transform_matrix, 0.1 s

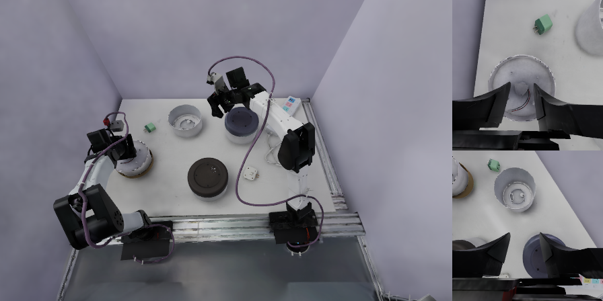R 471 -15 209, 46 63 -62, 81 -58 2, 70. L 337 402 106, 73 5 -68, 7 -100 0, 55. Camera -135 6 857, 51 -5 -86, -8 -100 2
right matrix: 0.353 0.812 0.464 0.471 0.515 -0.583 0.628 -0.015 0.781 0.018 -0.624 0.209; gripper: 0.070
left matrix: 0.675 0.073 0.735 0.337 0.050 -0.997 0.052 0.402 0.737 0.002 -0.676 0.106; gripper: 0.055

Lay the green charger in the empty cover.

right gripper: 0.069
left matrix: 0.678 0.067 0.732 0.338 0.048 -0.998 0.047 0.402 0.733 0.003 -0.680 0.115; gripper: 0.056
